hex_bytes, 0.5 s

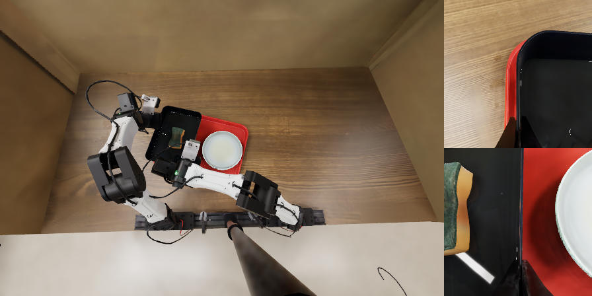R -136 801 234, 4 73 68, 96 17 -23, 3. L -282 807 400, 27 84 48, 96 -19 -22, 3. Camera 896, 0 95 31, 100 0 0

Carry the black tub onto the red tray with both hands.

7FC8057F98037FF7F0FF38098017FD8077F580FFFF
